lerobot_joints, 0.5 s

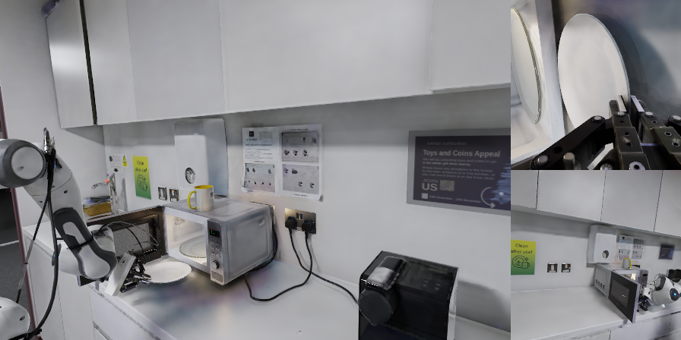R joints 19 1 6 -147 -126 150 59, 505 177 25, 81 -9 -58, -57 6 -82, 9. Camera -82 -803 580, 79 59 -14, 60 -80 -4
{"j1.pos": 18.9, "j2.pos": 1.3, "j3.pos": 5.6, "j4.pos": -146.9, "j5.pos": -126.0, "j6.pos": 149.5, "j7.pos": 59.1, "grip.pos": 10}

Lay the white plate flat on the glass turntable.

{"j1.pos": 19.8, "j2.pos": -5.4, "j3.pos": 6.3, "j4.pos": -150.2, "j5.pos": -122.1, "j6.pos": 147.9, "j7.pos": 55.9, "grip.pos": 0}
